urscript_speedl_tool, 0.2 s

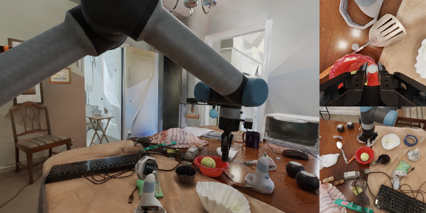R 264 247 604, -5 100 3, -50 0 -86, 17. Camera 354, 0 9 100, 100 -2 0

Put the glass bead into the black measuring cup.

speedl(in_tool([-0.160, 0.101, -0.129, -0.03, 0.07, -0.21]), a=5)
rq_move(255)
